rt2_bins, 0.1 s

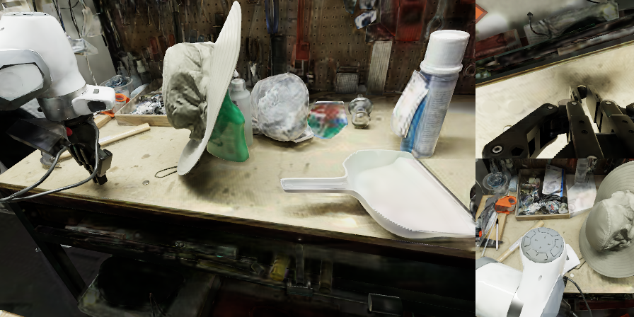R 402 -120 28, 1 2 -100, 27 96 2, 14. Camera -21 -613 430, 77 28 -57, 28 -95 -9

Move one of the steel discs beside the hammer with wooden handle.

0 128 138 128 128 128 132 255
